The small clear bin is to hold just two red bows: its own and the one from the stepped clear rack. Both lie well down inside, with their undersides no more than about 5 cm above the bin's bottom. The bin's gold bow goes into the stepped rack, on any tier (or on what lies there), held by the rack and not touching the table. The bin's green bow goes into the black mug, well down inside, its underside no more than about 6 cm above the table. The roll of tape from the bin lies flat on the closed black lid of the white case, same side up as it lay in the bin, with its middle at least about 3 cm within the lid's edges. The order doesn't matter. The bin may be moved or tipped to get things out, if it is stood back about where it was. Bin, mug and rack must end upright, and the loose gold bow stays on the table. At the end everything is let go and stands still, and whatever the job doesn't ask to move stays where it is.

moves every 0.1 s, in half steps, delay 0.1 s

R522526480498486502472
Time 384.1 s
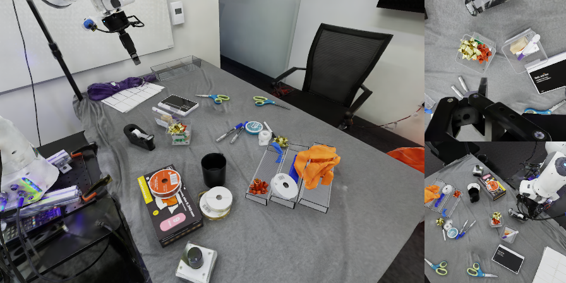C541 R427575450521598495458514590088e340472366

R543552463498470506472
R569580443496446510474
R584598432496430514484
R588602430496420516493
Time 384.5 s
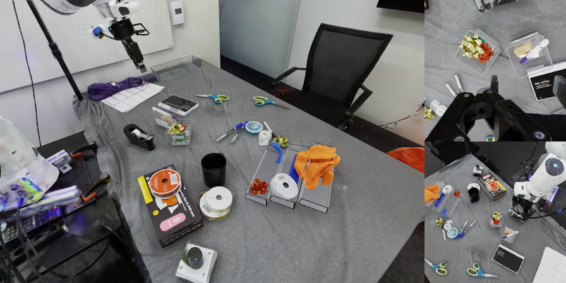C541 R432582444519598497444514582063e343472367

R583598436496416518500
R579594442496414518500
R577590446496412518500
R583594448496412518500
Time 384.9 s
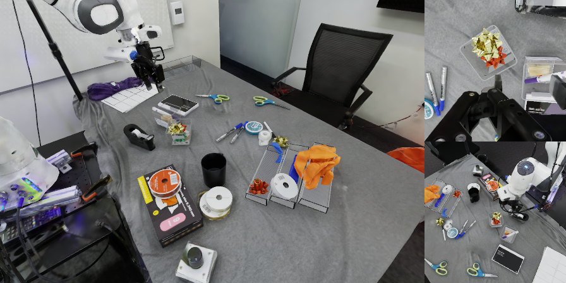C541 R444597433511599499415510551059e355472370

R589600448498412518500
R581602458498428514500
R571604470500442512500
R550574487500462508500
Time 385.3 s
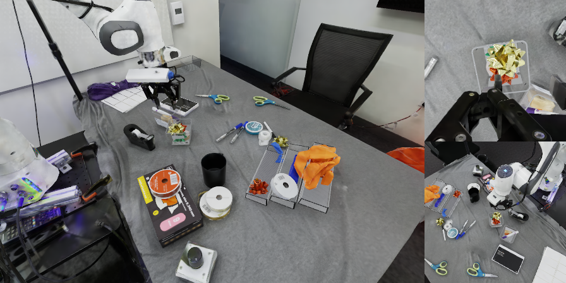C541 R453611423503600499401503513059e368476376

R534542503502478504500
R524512511504490500500
R518496510504494500500
R512490508
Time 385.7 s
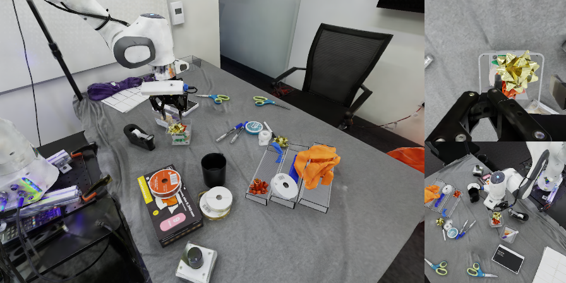C541 R457620422500600498400500501059e376479379

R510492506
R506496504
hold
hold
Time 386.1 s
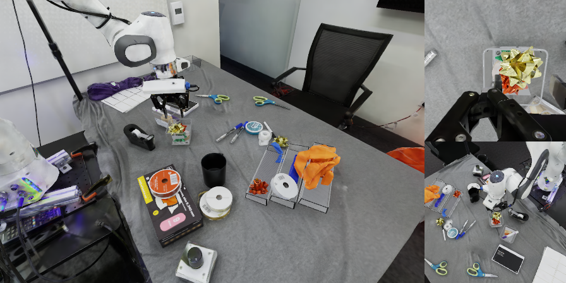C541 R458618423501600499400501500059e377479379

hold
hold
hold
hold
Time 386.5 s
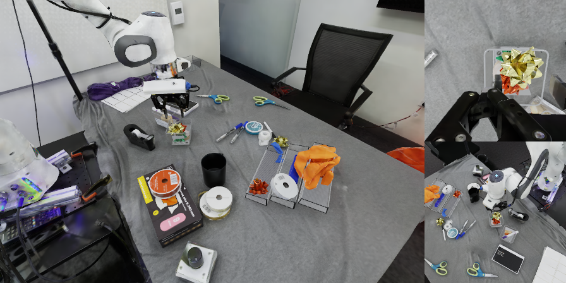C541 R458619423500600500400500500059e377480379

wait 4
R500534506
R502570512
R502592512
R508602512
R508590508
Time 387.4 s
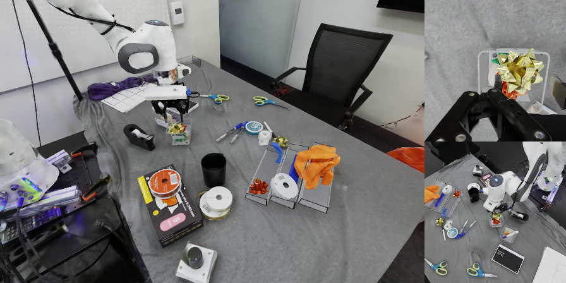C541 R457626423498600499400498499059e381482382

R508572504502502494500
R510542504502502494500
R510520504502502494500
R508504506502502494500
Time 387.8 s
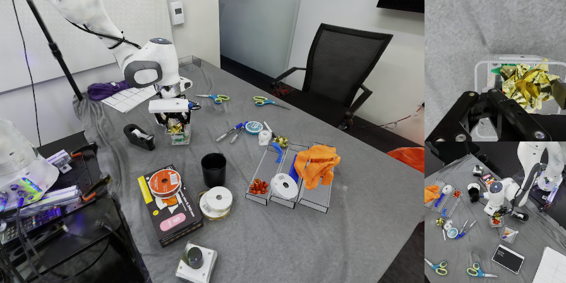C541 R457637423498600498400498499059e388487385

R508500506502502494500
R506498506502502494500
R506498504502502494500
R504500502502502496460
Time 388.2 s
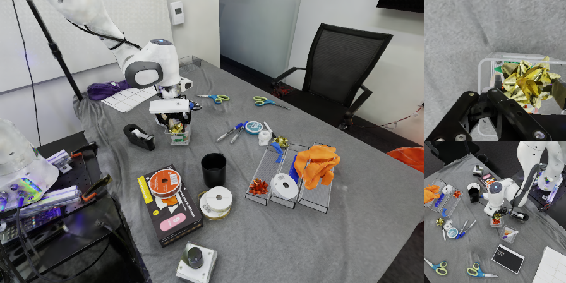C541 R458637424499600499400499499059e388487386

R500502500500502496460
R496502498500502498460
R494502498500502500460
R494502498500500500462
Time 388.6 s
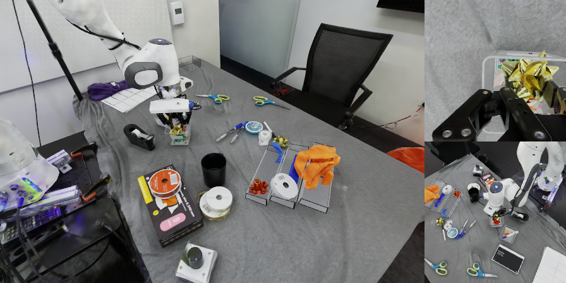C541 R458637424500600500400500500033e388488386

R498500498500500500471
R498500498500500500476
R500498498500500500476
R500498498500500500476
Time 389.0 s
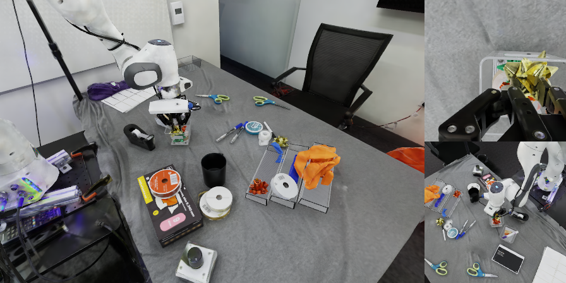C541 R458638424500600500400500500024e388487386

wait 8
R500478500
R500460500
R500412498500510500490
R496368496498522500490
R533364473500546500490
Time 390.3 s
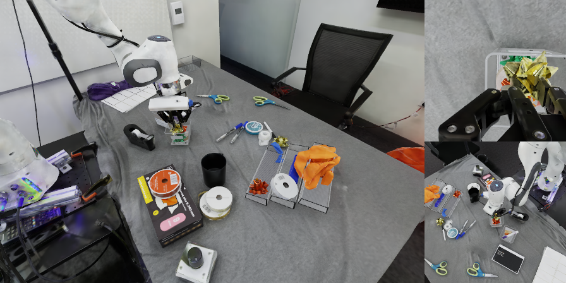C541 R459633425502600501400502503024e386486384

R569376449500564500490
R602420428500576500490
R622462421502584500490
R626492429502588502490
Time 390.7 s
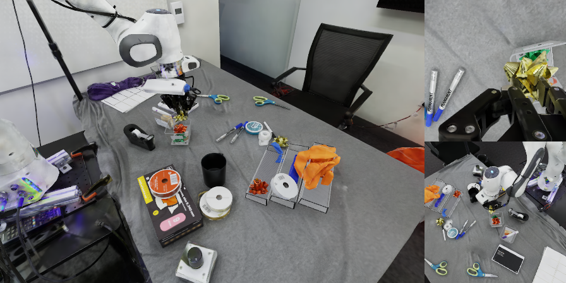C541 R470615418505600501406505533024e379481379

R625508439504590502490
R625516451504590502490
R627516455504590502490
R627516457504590502490
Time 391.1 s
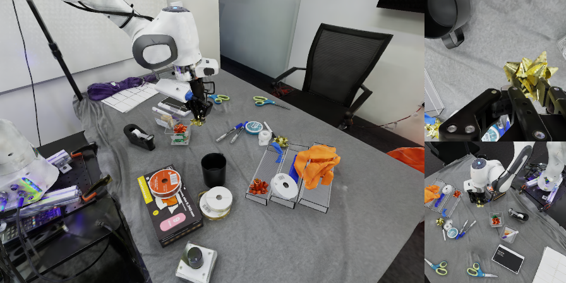C541 R487613406509600501430506572024e386484378

R629514455504590502490
R631514453504590502490
R633514451504590502490
R639514449504590502490
